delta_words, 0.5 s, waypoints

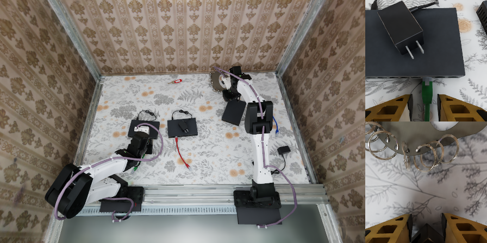R 249 957 718, -4 95 32, 93 -9 37, 30. L -212 929 428, 7 71 70, 100 0 -9, 24. Camera 975, -2 86 50, 100 3 0

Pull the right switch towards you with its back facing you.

R right 57 up 24 near 58 tipnear 12 cw 21 open 1 L right 0 tipaway 0 open 1
